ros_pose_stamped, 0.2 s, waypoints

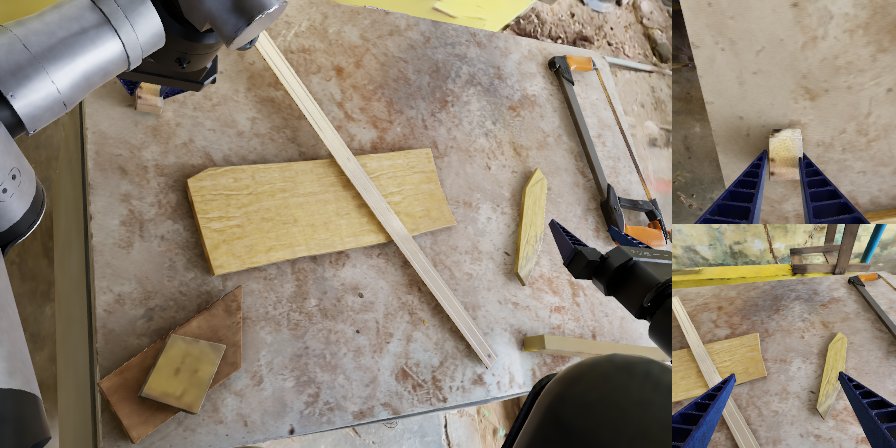R 441 -318 204, 80 21 -56, 26 -97 1, 103. L 499 226 19, 17 5 -98, 27 -96 0, 32. Camera 70 238 706, 42 -36 -83, 16 -88 46
right_pose: {position: {x: 0.4410, y: -0.3176, z: 0.2036}, orientation: {x: -0.876, y: -0.117, z: -0.464, w: 0.059}}
right_gripper: {position: 0.1034}
left_pose: {position: {x: 0.4985, y: 0.2262, z: 0.0185}, orientation: {x: -0.987, y: -0.137, z: -0.086, w: 0.012}}
left_gripper: {position: 0.0318}

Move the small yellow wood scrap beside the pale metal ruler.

left_pose: {position: {x: 0.4961, y: 0.2219, z: 0.0453}, orientation: {x: -0.987, y: -0.134, z: -0.086, w: 0.012}}
left_gripper: {position: 0.0000}
